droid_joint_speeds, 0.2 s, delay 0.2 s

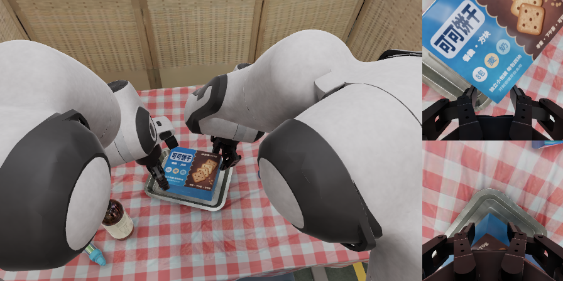R joints 46 20 -27 -131 38 142 14, 482 -63 80, -8 20 -98, -94 -34 1, 47. L joints -34 13 20 -140 -28 141 32, 429 113 82, -17 -19 -97, -91 -36 23, 48. Camera 13 18 837, 58 -7 -81, -11 -99 1

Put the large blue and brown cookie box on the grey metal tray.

[-0.08, 0.14, 0.09, 0.05, 0.11, 0.04, -0.11, 0.45, 0.03, 0.14, -0.06, 0.02, -0.13, 0.10, 0.10, 0.44]
